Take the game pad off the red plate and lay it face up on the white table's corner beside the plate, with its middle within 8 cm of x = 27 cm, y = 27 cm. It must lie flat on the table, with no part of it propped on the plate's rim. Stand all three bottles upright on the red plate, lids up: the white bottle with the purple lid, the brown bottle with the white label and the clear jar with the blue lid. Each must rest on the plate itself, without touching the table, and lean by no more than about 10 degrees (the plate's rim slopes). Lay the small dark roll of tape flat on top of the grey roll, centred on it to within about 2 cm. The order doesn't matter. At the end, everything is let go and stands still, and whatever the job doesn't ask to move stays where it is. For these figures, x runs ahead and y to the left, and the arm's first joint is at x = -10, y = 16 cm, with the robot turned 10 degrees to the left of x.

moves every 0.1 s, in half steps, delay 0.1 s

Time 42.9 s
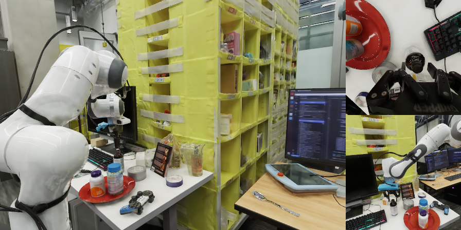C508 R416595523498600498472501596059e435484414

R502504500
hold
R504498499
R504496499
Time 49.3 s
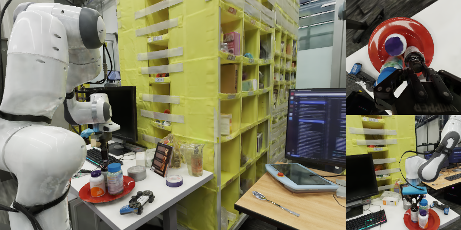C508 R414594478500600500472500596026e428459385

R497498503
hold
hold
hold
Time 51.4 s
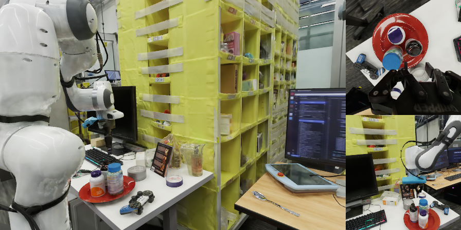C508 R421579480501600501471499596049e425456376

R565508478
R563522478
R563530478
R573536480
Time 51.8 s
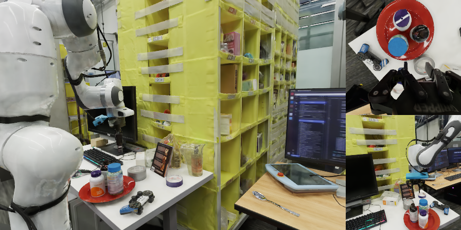C508 R433578479501600501471500596049e427455374

R557534485
R562538490
R565542493
R578546494
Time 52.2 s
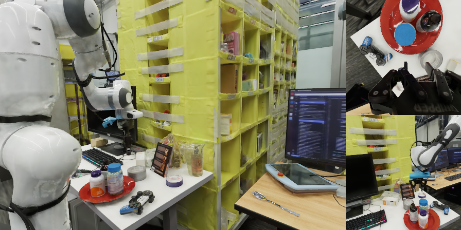C508 R445581476501600499472501596049e430456375

R563540494
R567542495
R571542496
R583542497
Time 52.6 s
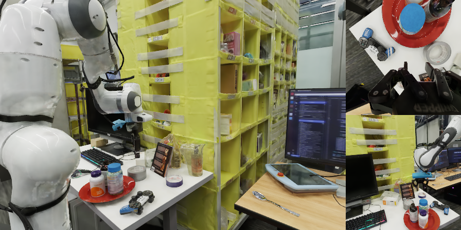C508 R454584475500600499472501596049e433457377

R566536501
R571538503
R575540504
R586544502
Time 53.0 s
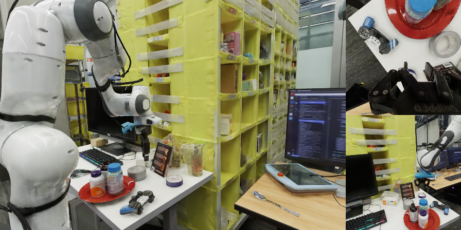C508 R466588474499600499472500596049e437458379

R569540504
R573542503
R575542504
R586544502
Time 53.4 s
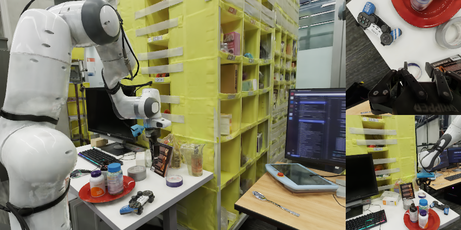C508 R476591473499600499472500596049e441460381

R569540504
R571548503
R573554505
R575556504
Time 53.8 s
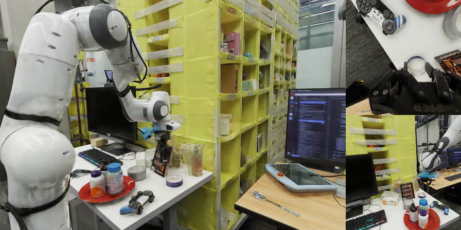C508 R486595472499600499472500596049e446463383

R567552504
R552556504
R535558506
R525556508
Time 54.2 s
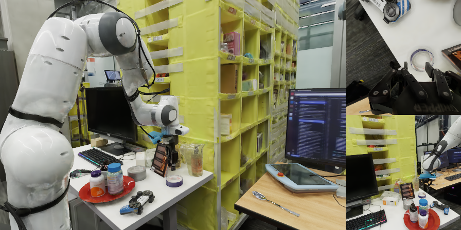C508 R495600471499600500473500596049e452466386

R521552507
R519546507
R519540505
R518538504
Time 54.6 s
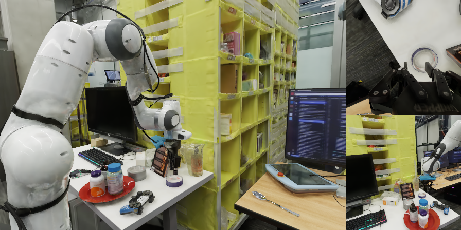C508 R497605471498600500472500596049e454469389

R516536502
R516536502
R514534501
R512528503
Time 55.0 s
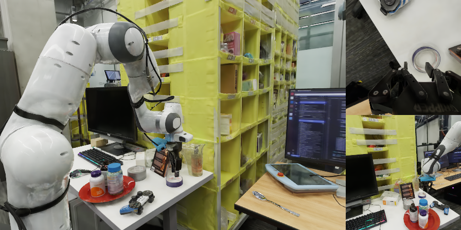C508 R499608471498600500472500596049e456470390

R510524502
R510520502
R508518502
R508518502
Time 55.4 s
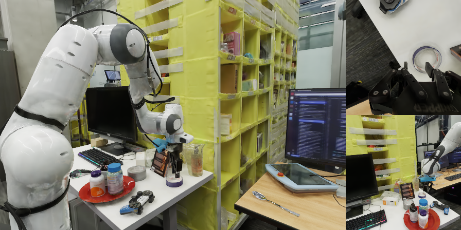C508 R499609471498600500472500596049e457471391

R508518502
R506516501
R503512503
R501506502
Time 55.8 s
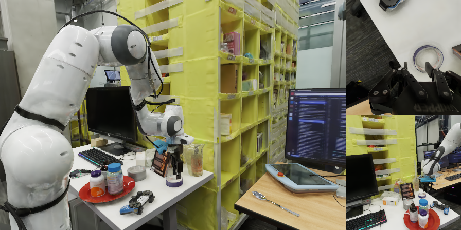C508 R500611471499600500472500596049e457472391

hold
R498496501
R498496501
R498496500
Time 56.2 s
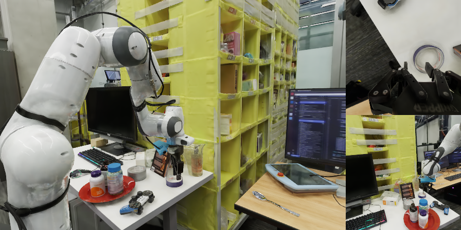C508 R500612472499600500472500596049e458473392

R499496498
R499498498
R499498498
R499498498
R499498498
R499514498500500500494
R499530498500500500494
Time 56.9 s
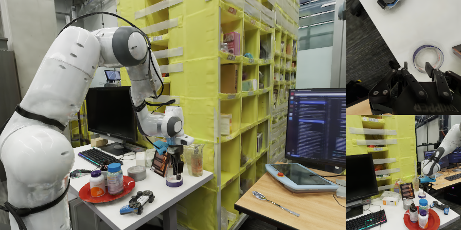C508 R500612472499600500472500596048e458473392

R497540497
R496546499
R498546500
R500538502
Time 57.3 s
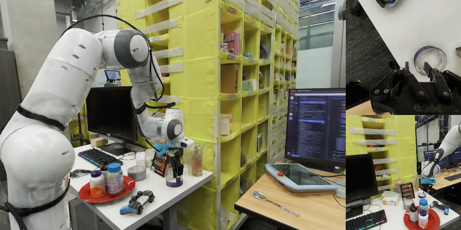C508 R500615471499600500471500596043e458474393

R501532502
R501528504
R501528504
R501528506
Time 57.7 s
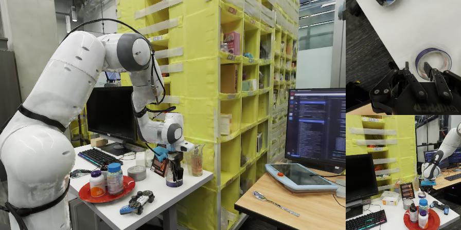C508 R500620471499600500471500596043e460476395

R502522507
R502516507
R504512507
R504510507
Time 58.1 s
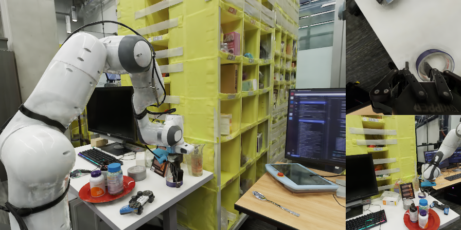C508 R500621471499600500471500596043e460477396

R502508507
R502508507
R501508506
R501506504
R501504502
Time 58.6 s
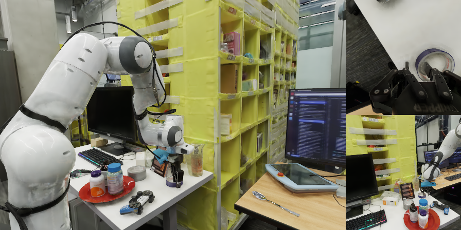C508 R500622471499600500471500596043e460478396

hold
hold
hold
hold
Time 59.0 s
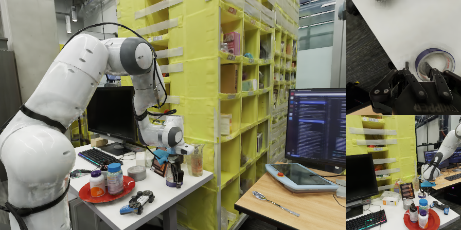C508 R500623472499600500471500596043e461478397

hold
R499498498500500500460
R499498498500500500460
R499498498500500500460
